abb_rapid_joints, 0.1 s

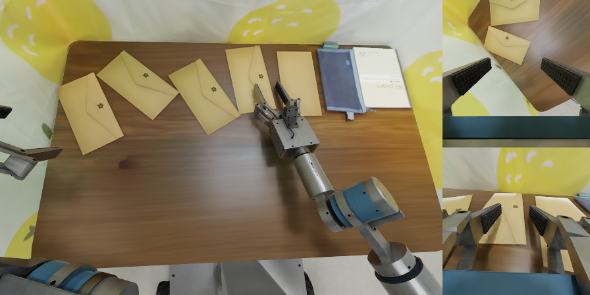R joints 104 -97 -119 -73 -46 28 53, 582 -65 24, 93 14 -33, 13 -99 -5, 55. L joints 45 108 -90 -114 24 139 53, 416 400 174, 32 -1 -95, -64 -74 -21, 93. Camera 283 108 529, 25 -7 -96, -6 -100 6
T_ROB_R: MoveAbsJ [104.0,-96.8,-118.7,-73.4,-45.9,27.6,53.3], vmax, fine, tool0;
T_ROB_R: g_MoveTo 55.2;
T_ROB_L: MoveAbsJ [45.1,107.6,-90.3,-114.1,23.8,139.1,53.3], vmax, fine, tool0;
T_ROB_L: g_MoveTo 92.7;

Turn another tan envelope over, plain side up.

T_ROB_R: MoveAbsJ [104.0,-96.6,-118.5,-73.5,-45.7,27.8,53.1], vmax, fine, tool0;
T_ROB_R: g_MoveTo 56.9;
